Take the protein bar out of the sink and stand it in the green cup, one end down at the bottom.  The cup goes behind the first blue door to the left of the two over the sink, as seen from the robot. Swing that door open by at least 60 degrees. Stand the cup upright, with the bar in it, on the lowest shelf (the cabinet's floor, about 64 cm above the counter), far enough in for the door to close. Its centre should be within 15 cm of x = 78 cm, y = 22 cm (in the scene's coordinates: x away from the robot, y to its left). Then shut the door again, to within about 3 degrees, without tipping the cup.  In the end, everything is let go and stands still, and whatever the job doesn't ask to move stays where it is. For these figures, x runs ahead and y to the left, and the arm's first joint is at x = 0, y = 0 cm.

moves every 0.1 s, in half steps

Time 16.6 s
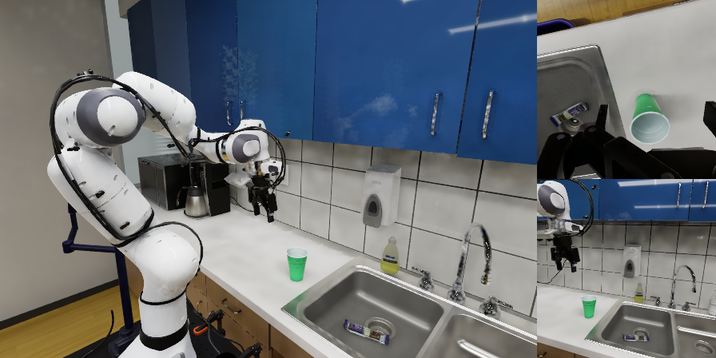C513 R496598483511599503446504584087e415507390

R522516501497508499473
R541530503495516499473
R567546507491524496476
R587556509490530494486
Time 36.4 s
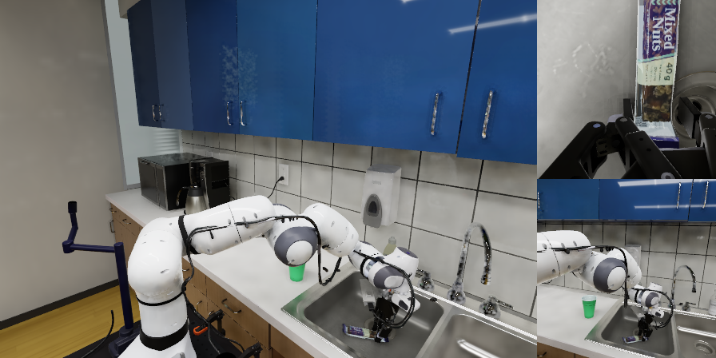C513 R598704468480598504519500598043e511583428

R503502501502500499460
R501498502502500499462
R498500501501500502472
R498500504501500502473
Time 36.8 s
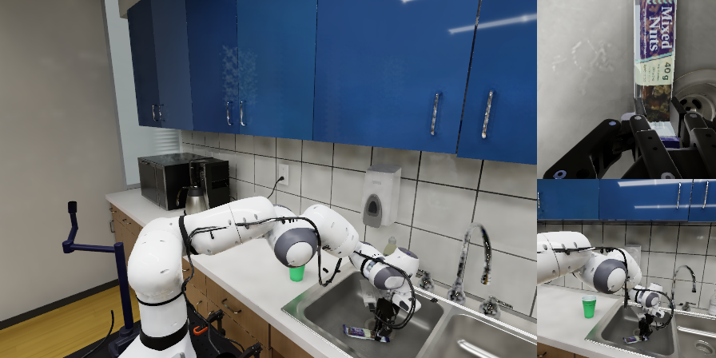C513 R599704468480598504519500598027e511584428

R497500502501500502473
R497500502501500502473
hold
hold
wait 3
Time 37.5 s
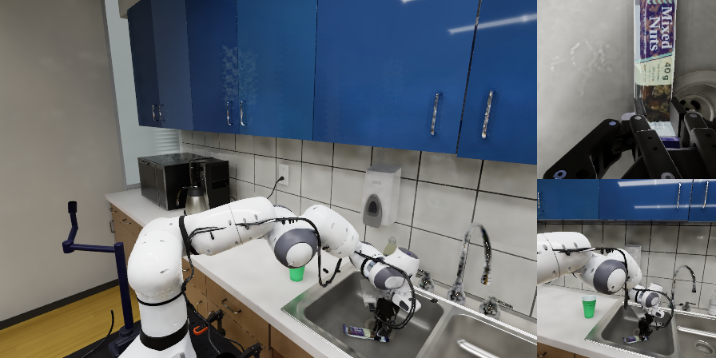C513 R599704468480598504519499598027e511584428

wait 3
R500492500
R500484500
R500478500
R500470500
R499464498
R499458498
R496462498
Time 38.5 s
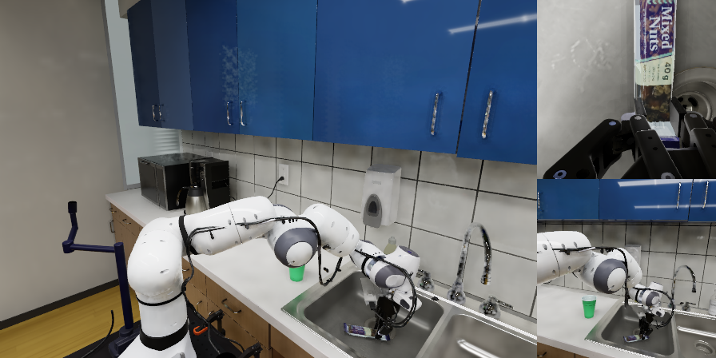C513 R599702468480598505519499598027e511584428

R493468497
R492474498
R489480497
R489482497
R489482497
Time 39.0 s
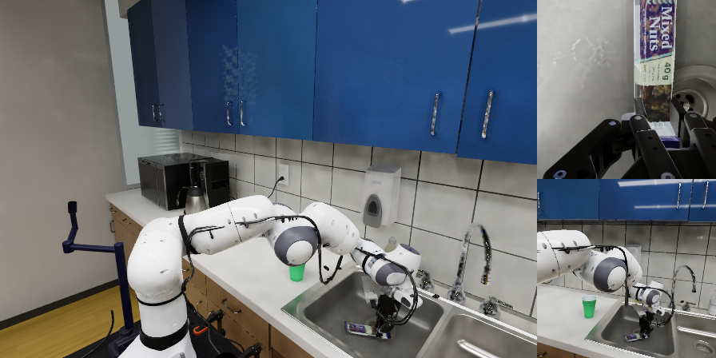C513 R600700468480598505519499598027e511582428

R489482497
R489488497
R489496497
R490502499
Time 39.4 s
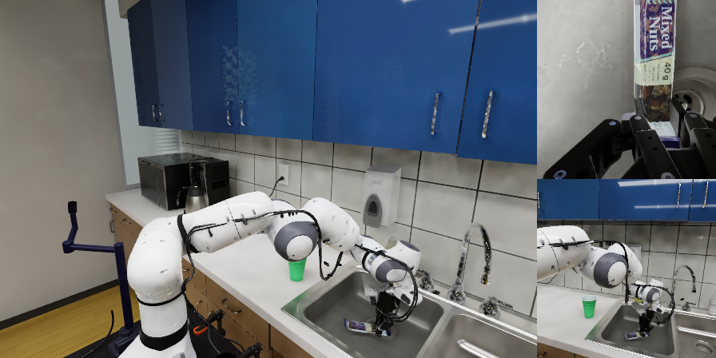C513 R599697468479598505518499598027e511579428

R495506499
R500506500
R504504500
R507502500
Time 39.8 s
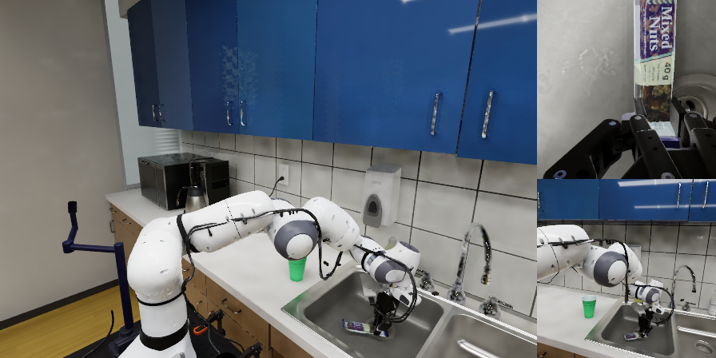C513 R598698468478598505519500598027e511579428

R508502502
R508502502
R508502502
R508502502
R505502501
R505502501
R503502501
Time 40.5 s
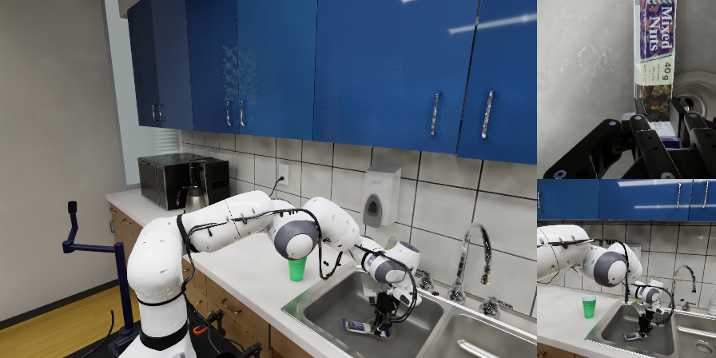C513 R598698468479598505519499598027e511578427

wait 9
R501476502
R501452502
R488408500
R475370496
R444344492498502504490
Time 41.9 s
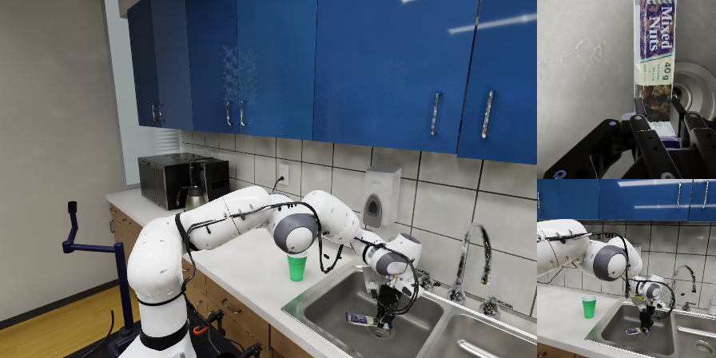C513 R601688469482598506519497598027e510572427

R439374487496502505490
R416374480495504508490
R399374479495504508490
R389366478495504508490
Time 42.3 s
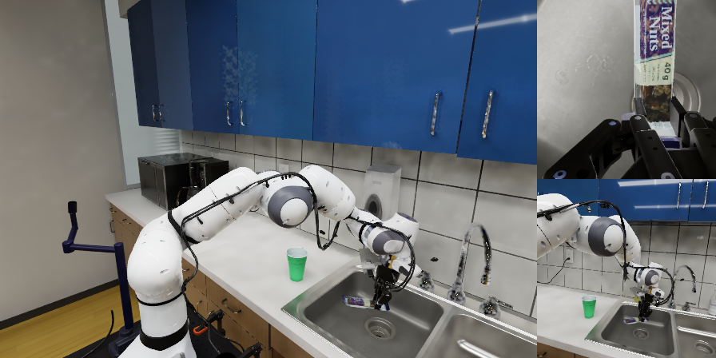C513 R595671469482598506519498598027e506555426

R406394479495504508490
R395388484495504503490
R384386490495504499490
R366382501490502492490
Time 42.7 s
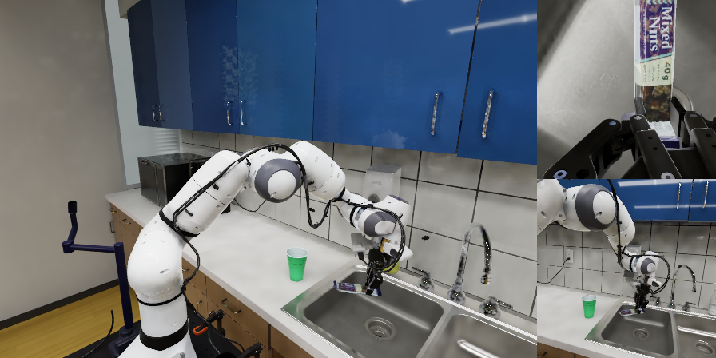C513 R586655469482598505519499598027e497539424

R388408504493502492490
R380406506492500486490
R372410509489500481490
R360408511486498473490
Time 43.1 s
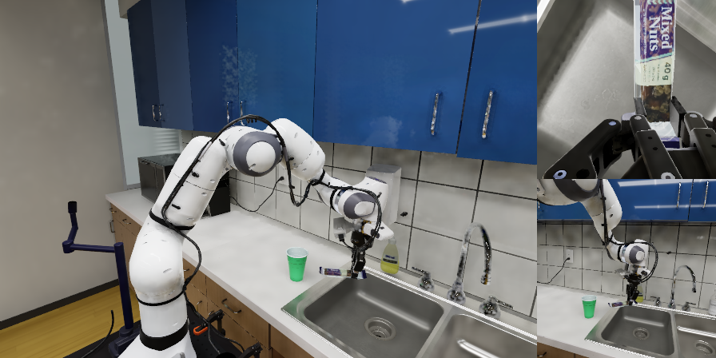C513 R573642473488599503520499598027e483524424

R347404517483496468490
R378426505486496473490
R375428505484496470490
R388440499484496470490
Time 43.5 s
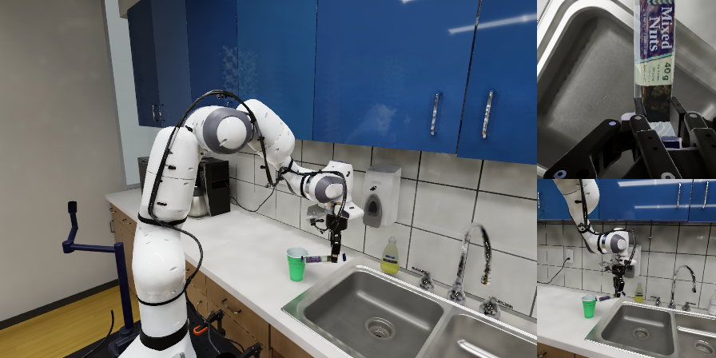C513 R557631478501600498518502598027e466513422

R393446503484496470490
R391448509486494469490
R416458504489496474490
R420458503489496474490
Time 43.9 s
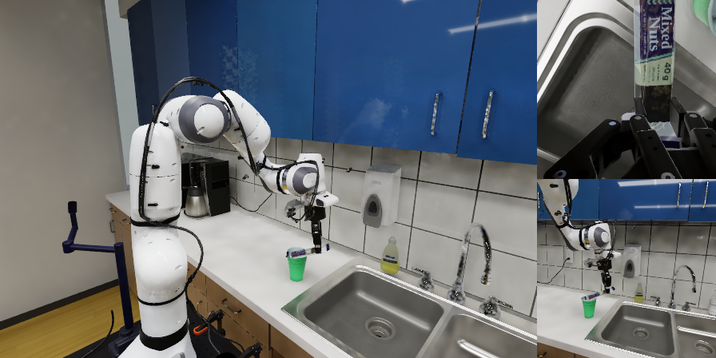C513 R545625481511599493516505598027e454508419

R422456502488496472490
R416452508489494469490
R431460506489496474490
R430458504491496473490
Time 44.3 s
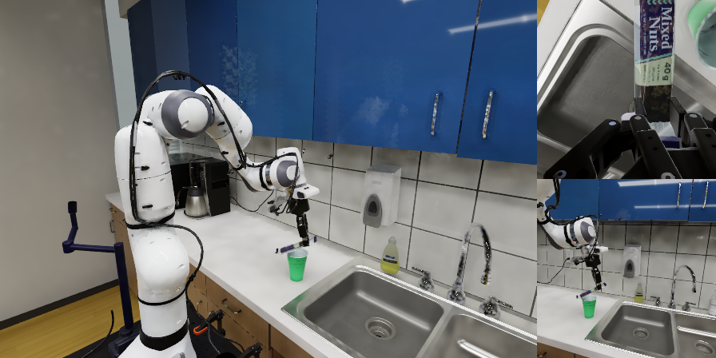C513 R533620485522597489515507599027e443505416

R436458501489496474490
R440460501489496474490
R451466496489496478490
R458468492490498480490
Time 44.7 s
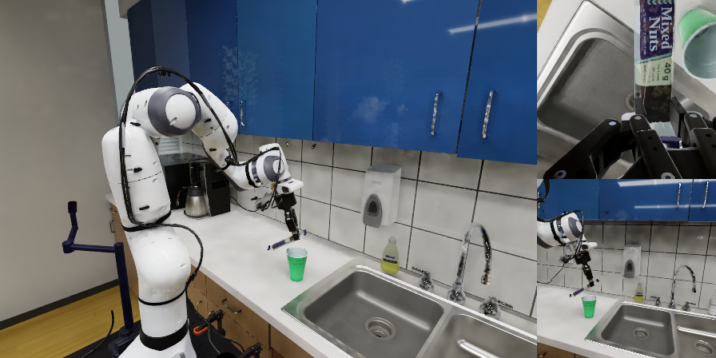C513 R526616488530595488514508599027e436504414

R464472487490498483490
R468474486488500484490
R470476485488500484490
R473476486489500486490
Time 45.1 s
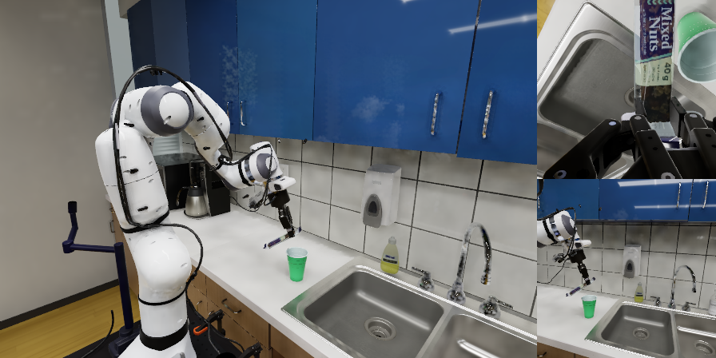C513 R521614490535593487514508599027e432504412

R481480483490500487490
R483480482490500487490
R485480483490500487490
R482478485490498487490
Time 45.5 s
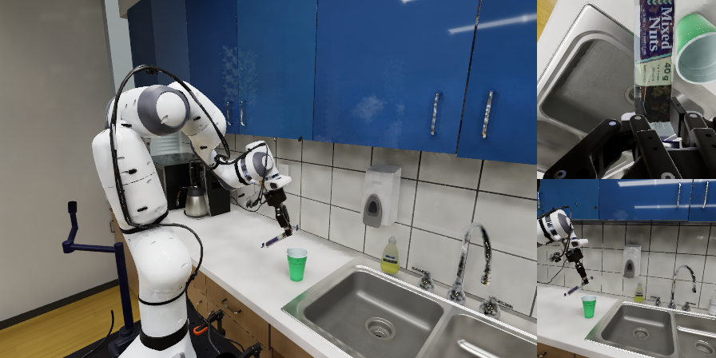C513 R519612490537592487514509599027e430504411

R482480485490498487490
R487482482490500487490
R491484482491500489490
R495486480492500491490
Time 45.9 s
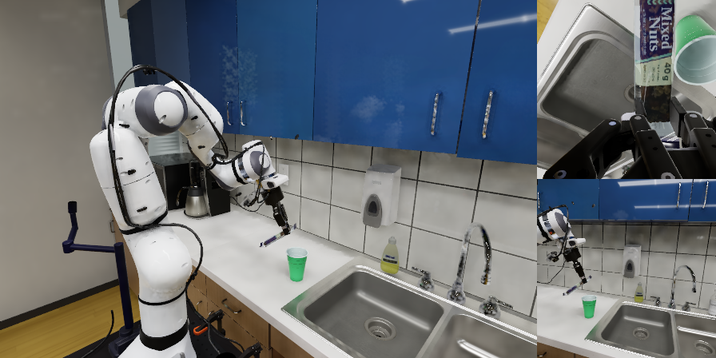C513 R518612491538592486513509599027e429504411

R498486480492500491490
R498488480492500491490
R497488483493500492490
R497492488494500494490
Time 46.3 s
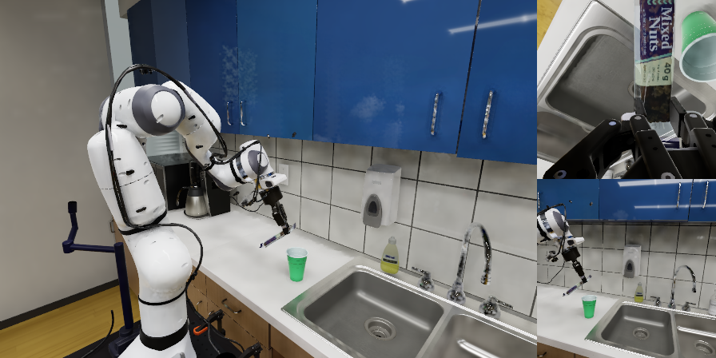C513 R517610489541590484514511598027e428504410

R500494493
R502498496
R504502500
R505502501
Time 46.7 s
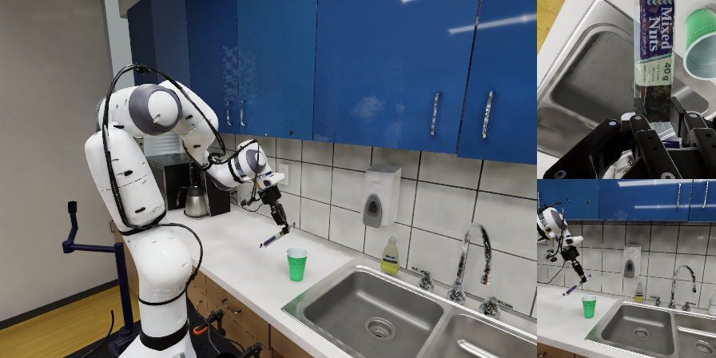C513 R517610488542589483514512598027e426504409

R504504502
R502504503
R500502504
R500502504
R500502504
R500502504
R500502504
R511500514500502493490
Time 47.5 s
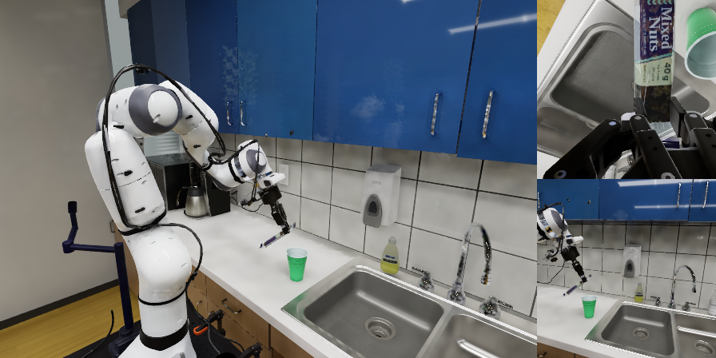C513 R517610488542589482514513598027e427504410

R519498524500502484490
R533494541500504469490
R544492555501506460490
R551490565502508452490
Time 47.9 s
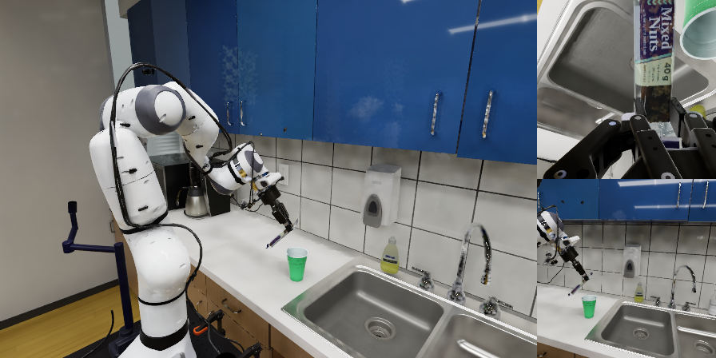C513 R522608492556580481517512598027e429504413

R554490570503508450490
R555490569501510451490
R558490570501510451490
R554492568502510452490
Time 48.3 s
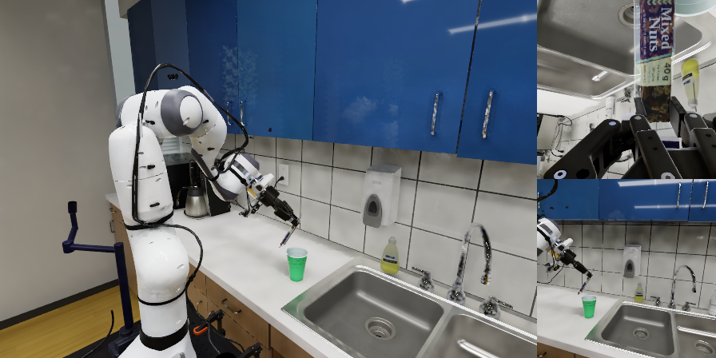C513 R529606500575562478523507597027e437505420

R552496564502510457490
R543510556502508464490
R534520549501506471490
R522546541502506480490
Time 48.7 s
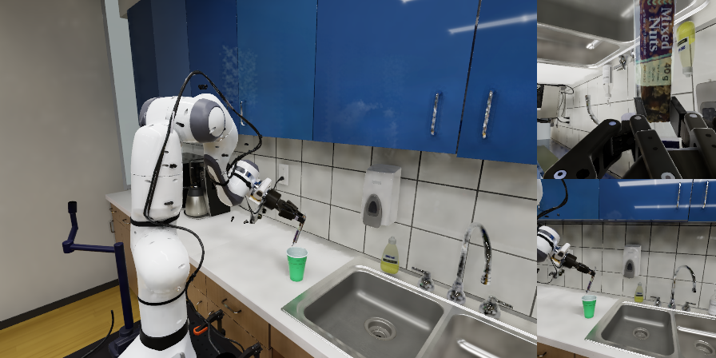C513 R535606506585546476527501596027e448508428

R514566531502504487490
R506584522500502493490
R504594514
R502598511
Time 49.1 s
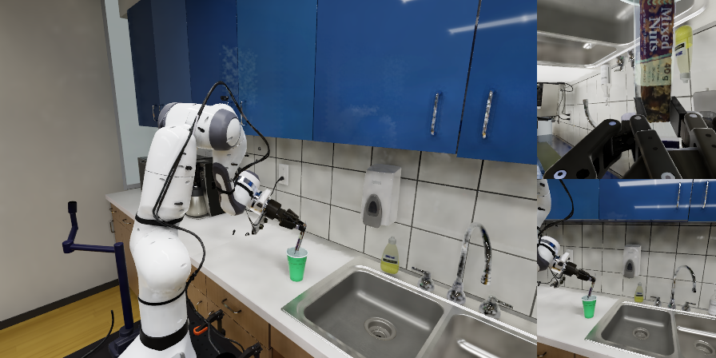C513 R536617508587543476527500596027e456513434

R502598508
R502596508
R502588508
R502572508
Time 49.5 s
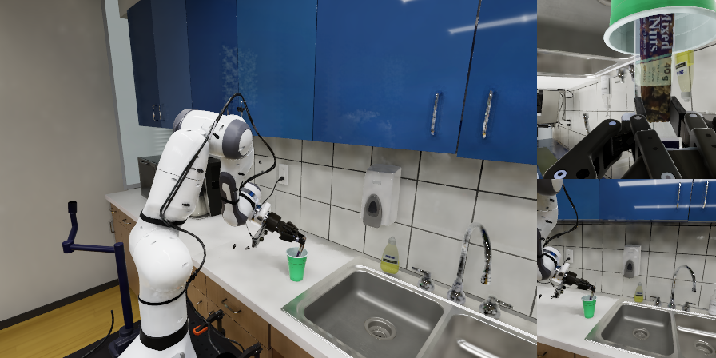C513 R536630509587543476527500596027e463518440

R502560508
R501548506
R501540506
R500534504
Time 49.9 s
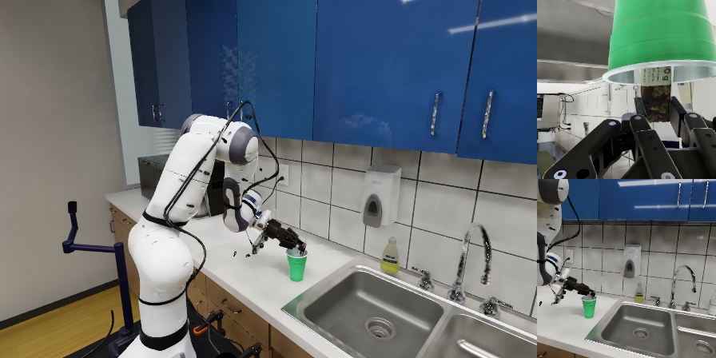C513 R537637509587544475528499596027e467521443

R500530504
R500522504
R499522503
R499522503
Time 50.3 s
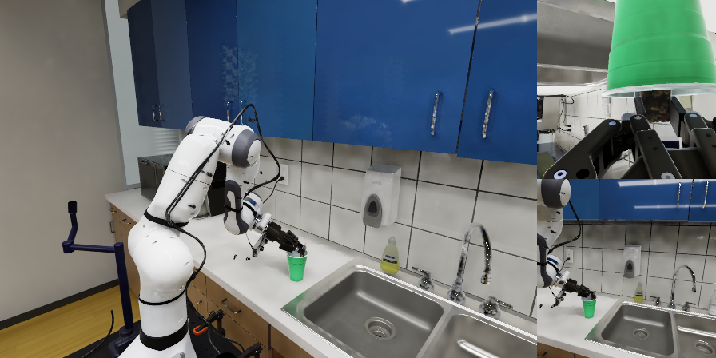C513 R537640509586544475528499596027e468523444

R499524503
R499522503
R501516502
R501512502
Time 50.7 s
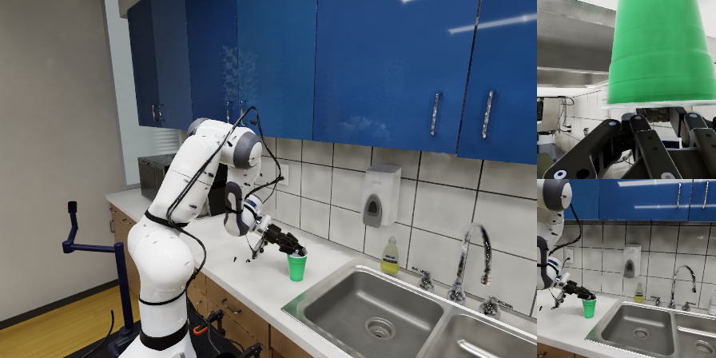C513 R537642509586544475528499596027e469524445

R500506500
R498504501
R498504501
R498504501
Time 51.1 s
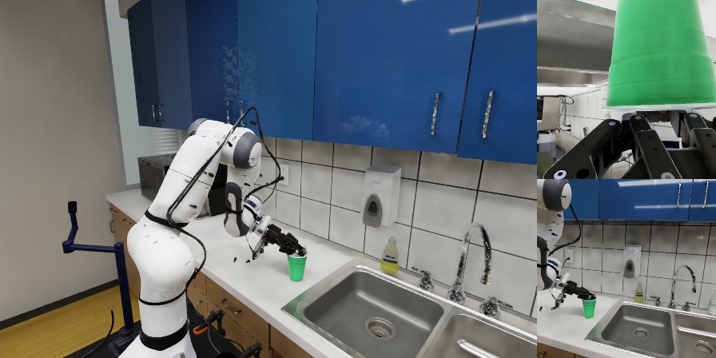C513 R537642509587543475528500596027e469525446

R498504501
hold
hold
hold
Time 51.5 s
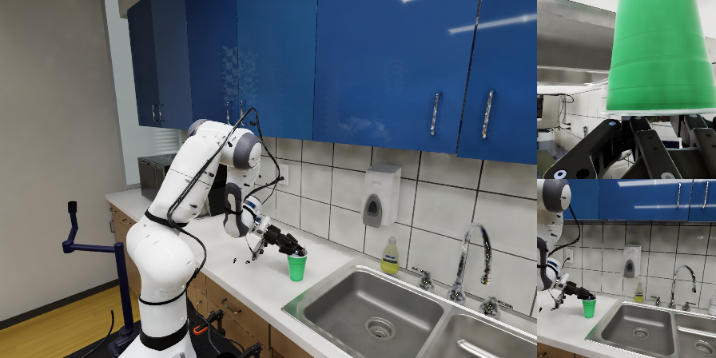C513 R536643510587542475528500596027e469525447

hold
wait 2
R500500500500500500514
R500500500500500500513
R500500500500500500513
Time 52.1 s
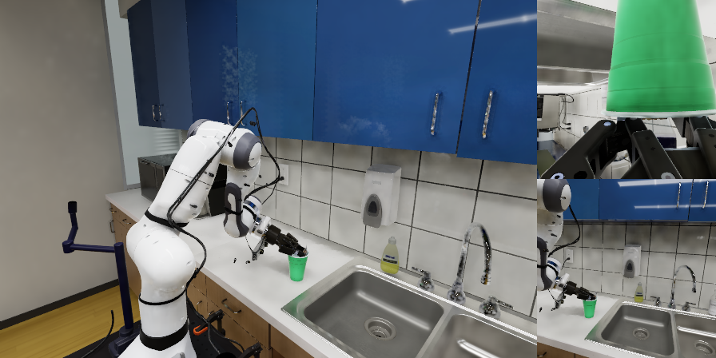C513 R537643510587542475528500596037e469525447

R500500500500500500506
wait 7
R475472505
R450444514
R423412527500498504500
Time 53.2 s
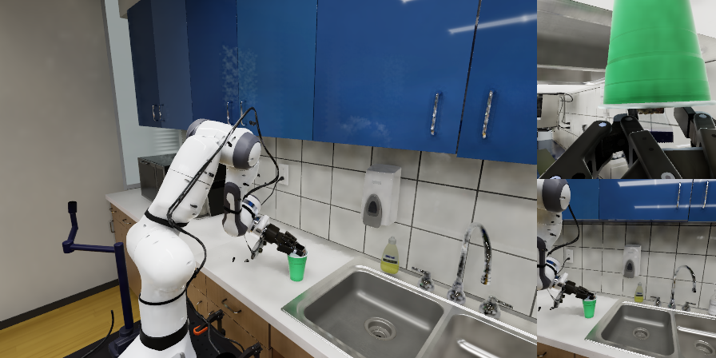C513 R534641512587542476527499596040e467524446

R404386534500498507500
R401374552499488517500
R404374566498480524500
R411386581498474532500
